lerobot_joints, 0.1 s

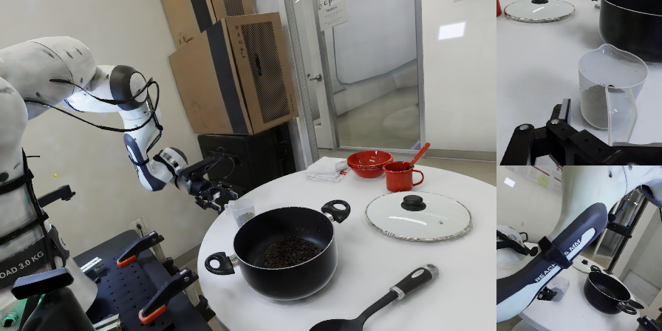R joints 38 73 12 -76 -62 86 -24, 495 228 79, 23 -91 -34, -97 -25 2, 88. Camera 119 -521 470, 52 79 -31, 76 -60 -24
{"j1.pos": 38.1, "j2.pos": 72.7, "j3.pos": 11.8, "j4.pos": -76.4, "j5.pos": -62.0, "j6.pos": 85.9, "j7.pos": -23.7, "grip.pos": 100}

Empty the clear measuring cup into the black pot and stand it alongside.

{"j1.pos": 37.0, "j2.pos": 71.0, "j3.pos": 12.1, "j4.pos": -79.6, "j5.pos": -62.3, "j6.pos": 88.4, "j7.pos": -21.4, "grip.pos": 100}
